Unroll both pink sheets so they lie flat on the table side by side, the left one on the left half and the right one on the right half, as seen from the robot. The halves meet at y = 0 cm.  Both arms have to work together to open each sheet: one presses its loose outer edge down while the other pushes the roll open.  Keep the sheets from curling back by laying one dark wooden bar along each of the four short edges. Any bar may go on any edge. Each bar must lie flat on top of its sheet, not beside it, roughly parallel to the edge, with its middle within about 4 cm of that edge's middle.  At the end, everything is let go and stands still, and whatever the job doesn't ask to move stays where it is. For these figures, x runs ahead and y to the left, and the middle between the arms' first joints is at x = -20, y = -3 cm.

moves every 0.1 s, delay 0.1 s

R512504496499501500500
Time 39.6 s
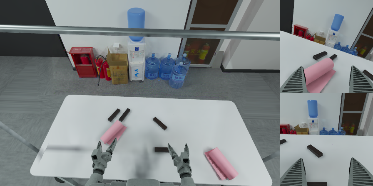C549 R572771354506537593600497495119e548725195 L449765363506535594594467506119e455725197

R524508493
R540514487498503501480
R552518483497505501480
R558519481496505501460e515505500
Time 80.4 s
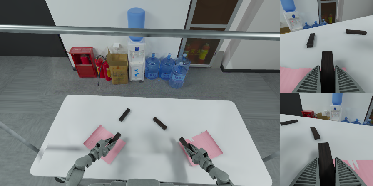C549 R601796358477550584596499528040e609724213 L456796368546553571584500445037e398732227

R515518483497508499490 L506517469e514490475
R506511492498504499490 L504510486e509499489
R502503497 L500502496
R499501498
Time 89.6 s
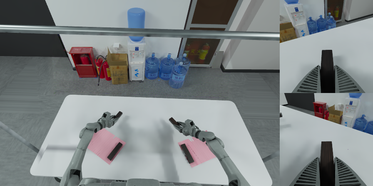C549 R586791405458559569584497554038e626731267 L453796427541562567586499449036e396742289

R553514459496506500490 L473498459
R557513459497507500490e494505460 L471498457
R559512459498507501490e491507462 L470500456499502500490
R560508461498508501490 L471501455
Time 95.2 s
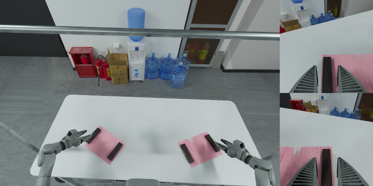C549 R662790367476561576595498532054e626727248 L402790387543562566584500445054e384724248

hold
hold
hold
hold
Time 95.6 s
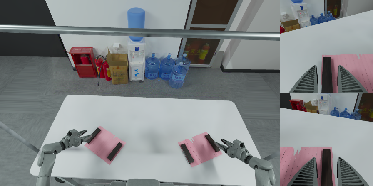C549 R662789367476561576595498532054e626727248 L402790386543562565583500445054e384724249

hold
hold
hold
hold
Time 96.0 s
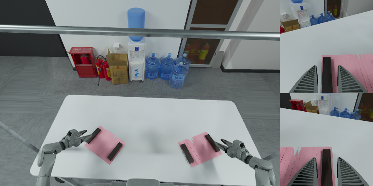C549 R662789367476561576595498532054e626727248 L402790387543562565583500445054e384724249

hold
hold
hold
hold
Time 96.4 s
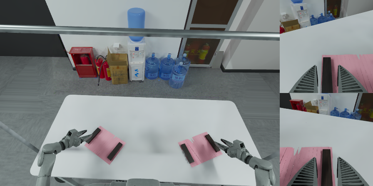C549 R662789367476561576595498532054e626727248 L402790387543562565583500445054e384724249

done
